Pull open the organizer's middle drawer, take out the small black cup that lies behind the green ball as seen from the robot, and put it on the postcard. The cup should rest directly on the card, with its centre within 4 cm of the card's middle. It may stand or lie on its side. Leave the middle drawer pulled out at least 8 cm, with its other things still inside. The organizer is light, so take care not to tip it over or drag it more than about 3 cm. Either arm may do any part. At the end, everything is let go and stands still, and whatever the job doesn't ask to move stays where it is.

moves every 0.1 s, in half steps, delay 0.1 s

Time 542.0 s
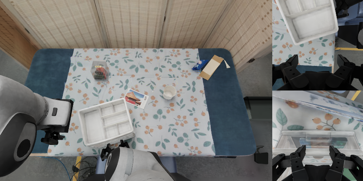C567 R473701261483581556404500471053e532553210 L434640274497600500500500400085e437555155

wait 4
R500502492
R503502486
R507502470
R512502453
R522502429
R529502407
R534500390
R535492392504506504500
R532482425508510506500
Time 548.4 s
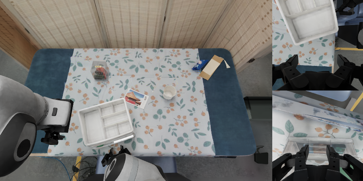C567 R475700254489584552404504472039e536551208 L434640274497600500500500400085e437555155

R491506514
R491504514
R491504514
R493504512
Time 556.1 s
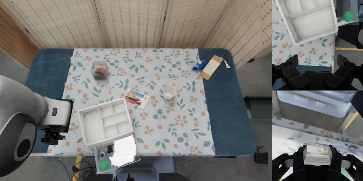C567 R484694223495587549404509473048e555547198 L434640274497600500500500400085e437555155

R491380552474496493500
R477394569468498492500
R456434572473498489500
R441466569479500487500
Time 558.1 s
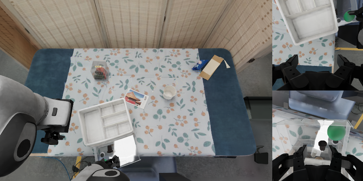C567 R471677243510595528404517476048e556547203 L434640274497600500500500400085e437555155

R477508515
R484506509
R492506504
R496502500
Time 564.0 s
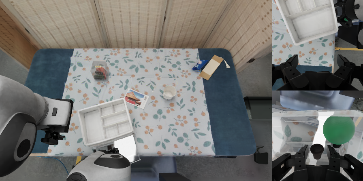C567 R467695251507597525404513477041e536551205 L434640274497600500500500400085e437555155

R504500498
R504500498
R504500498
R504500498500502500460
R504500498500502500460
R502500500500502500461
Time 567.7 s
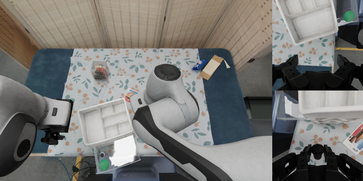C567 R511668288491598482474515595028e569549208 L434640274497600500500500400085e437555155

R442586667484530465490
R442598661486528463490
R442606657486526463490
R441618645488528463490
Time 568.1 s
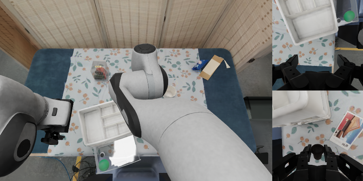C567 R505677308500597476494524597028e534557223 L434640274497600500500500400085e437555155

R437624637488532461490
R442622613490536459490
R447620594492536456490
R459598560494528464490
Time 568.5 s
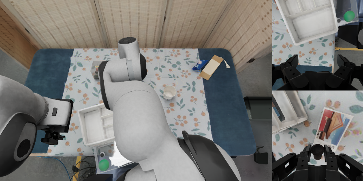C567 R500692325513595470515528595028e515577239 L434640274497600500500500400085e437555155

R466578534495520472490e463610552
R473548519497512484490e478568531
R477522513498508492490
R481502511500504496490
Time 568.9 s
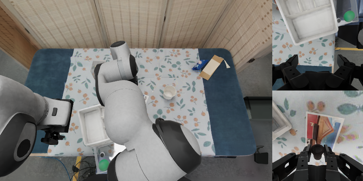C567 R498704330522592466528527592028e509591246 L434640274497600500500500400085e437555155

R482496509
R482498505
R482500501
R484504501
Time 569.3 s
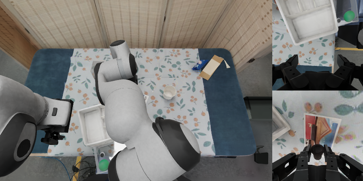C567 R497704331522592467530526592028e509593247 L434640274497600500500500400085e437555155

R490506502
R494508500
R498506500
hold
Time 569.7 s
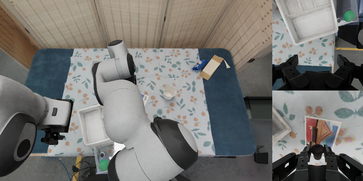C567 R495704331523591466530526592028e508594248 L434640274497600500500500400085e437555155

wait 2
R500496498
R500496498
hold
R502496498
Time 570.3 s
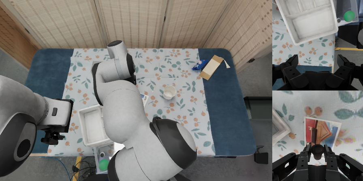C567 R495705331523591466530526592028e508595248 L434640274497600500500500400085e437555155

R502498498
hold
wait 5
R502508494
R502518492
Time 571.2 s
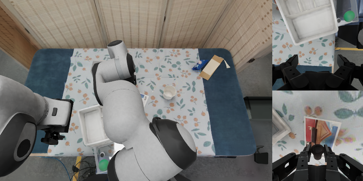C567 R495705331523591466530526592028e508594248 L434640274497600500500500400085e437555155

R502524490
R502526492
R502528496
R502528502
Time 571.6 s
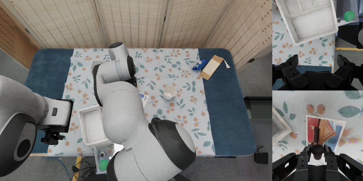C567 R496706328523591464531528591028e508594247 L434640274497600500500500400085e437555155

R500526506
R500528508
R498530508
R498528508504496502490
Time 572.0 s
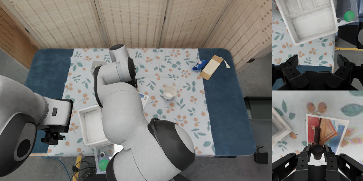C567 R497708327523590464532528591028e507595247 L434640274497600500500500400085e437555155

R496524510504496502490
R495520512504496502490
R495518514506496502490
R493516514506496502490
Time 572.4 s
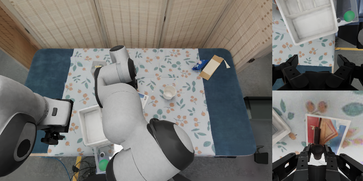C567 R497709327523590464532528590028e507595247 L434640274497600500500500400085e437555155

R493516514506496502490
R496514510
R498512506
R500506504
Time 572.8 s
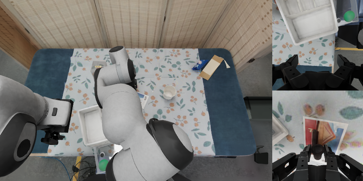C567 R496711328523591466531526591028e507596247 L434640274497600500500500400085e437555155

hold
hold
hold
hold
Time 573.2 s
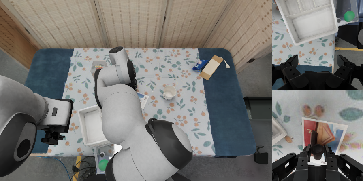C567 R496712328523591467530526592028e507596247 L434640274497600500500500400085e437555155

hold
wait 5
R498498500498500500521
R498498498498500500521
R498498498498500500521
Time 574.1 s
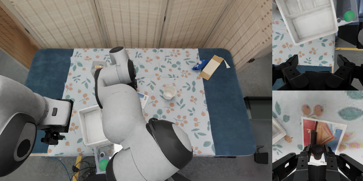C567 R496712329523591467530526592031e507596247 L434640274497600500500500400085e437555155

R500498498498500500514
R500498498498500500505
hold
R502498496
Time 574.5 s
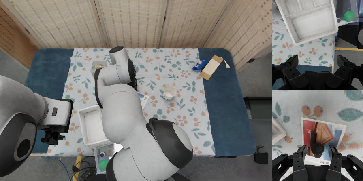C567 R496712329523591467530526592048e507596247 L434640274497600500500500400085e437555155

R502498496
R502498496
hold
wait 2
R498490504
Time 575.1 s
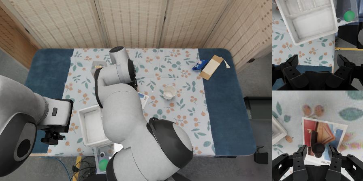C567 R496711328523591466530527591048e507596247 L434640274497600500500500400085e437555155

R496482506
R491458516
R487438523
R482412533
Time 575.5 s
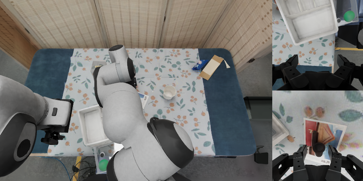C567 R495709329522591465530528591048e508596248 L434640274497600500500500400085e437555155

R482394541
R482394543
R484404541504502494500
R488430531504504492500
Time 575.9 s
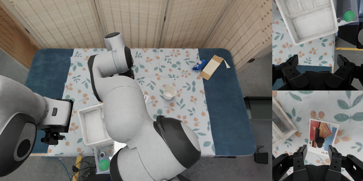C567 R491694334521591465528529592048e510593249 L434640274497600500500500400085e437555155

R493454524504504492500e513504515
R499480514502504492500e507506510
R502496508502504492500
R502502502502504492500
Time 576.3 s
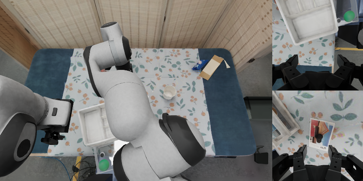C567 R490686337521592466528528592048e512593250 L434640274497600500500500400085e437555155

R502506502502504492500
R500506500502504492500
R500506502502504494500
R500506502502502494500
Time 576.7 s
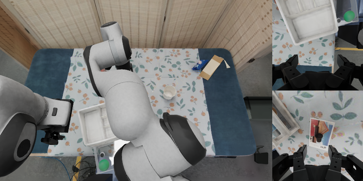C567 R490686337521591466529528592048e512593251 L434640274497600500500500400085e437555155

R500504504
R500504504
R500504504
R500504502
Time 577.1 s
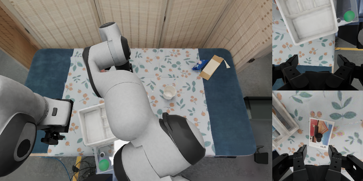C567 R490686337523591466530526592048e512593251 L434640274497600500500500400085e437555155

hold
hold
hold
hold
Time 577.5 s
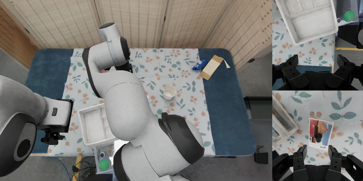C567 R490687338523591466530526592048e512594251 L434640274497600500500500400085e437555155

hold
hold
hold
hold
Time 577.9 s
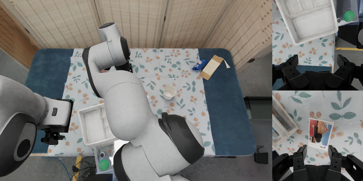C567 R490686338523591466530526592048e512594251 L434640274497600500500500400085e437555155

hold
hold
hold
hold
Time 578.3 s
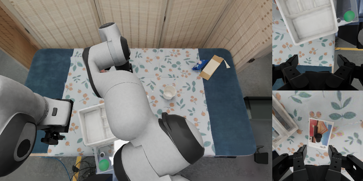C567 R490686338523591466530526592048e512594251 L434640274497600500500500400085e437555155

hold
hold
hold
hold
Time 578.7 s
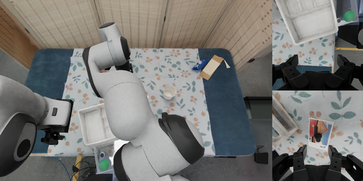C567 R490686338523591466530526592048e512594251 L434640274497600500500500400085e437555155

done
